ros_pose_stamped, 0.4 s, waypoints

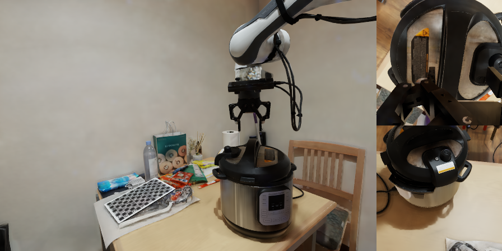R 575 -105 386, 3 -6 -100, 82 58 -1, 68. Camera 150 453 515, 82 -55 -15, -57 -82 -6
pose: {position: {x: 0.5748, y: -0.1054, z: 0.3860}, orientation: {x: 0.459, y: 0.888, z: -0.021, w: 0.025}}
gripper: {position: 0.0681}

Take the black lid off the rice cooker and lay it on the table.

pose: {position: {x: 0.6007, y: -0.1251, z: 0.3841}, orientation: {x: 0.497, y: 0.866, z: -0.039, w: 0.034}}
gripper: {position: 0.0657}
